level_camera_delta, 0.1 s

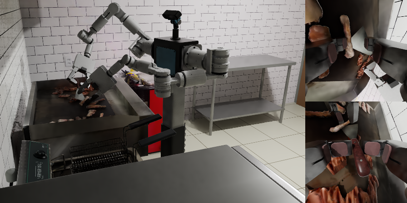R -557 631 2011, -14 64 -75, -85 -47 -25, 0. L -486 661 1908, -70 66 26, -62 -75 22, 71. Base. Camera 1069, 0 34 94, 100 0 0

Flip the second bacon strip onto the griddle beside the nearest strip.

R495496502503503500500 L500500500500500500501
